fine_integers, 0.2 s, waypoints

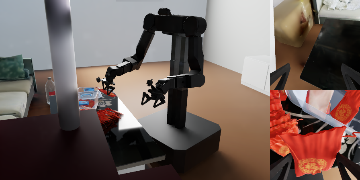R 534 -276 174, 21 -19 -96, -22 -96 14, 83. L 612 284 269, 84 10 -53, 1 -98 -17, 99. Base. Camera 1491 1199 820, -61 -72 -34, -76 65 0
53449,-27610,17390,29375,-3095,3439,8349,61243,28405,26862,-26161,1062,-14288,9910,0,0,0

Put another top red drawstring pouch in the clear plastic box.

54968,-29728,19697,29024,-4583,4013,7659,61244,28376,26851,-26162,1065,-14284,9910,-1,0,-1
